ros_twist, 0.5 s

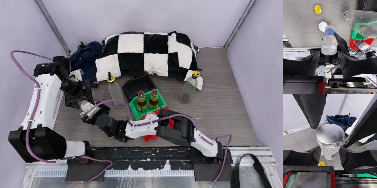R 221 279 122, 71 69 -12, 70 -67 25, 60. L 210 293 195, 11 -18 -98, 18 -96 20, 71. Camera -114 15 854, 49 2 -87, -1 -100 -3

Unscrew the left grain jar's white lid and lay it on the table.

right_twist: {linear: {x: 0.000, y: 0.000, z: 0.000}, angular: {x: 0.00, y: 0.00, z: 0.00}}
right_gripper: {position: 0.044}
left_twist: {linear: {x: -0.001, y: 0.000, z: -0.001}, angular: {x: 0.00, y: 0.00, z: 0.01}}
left_gripper: {position: 0.067}
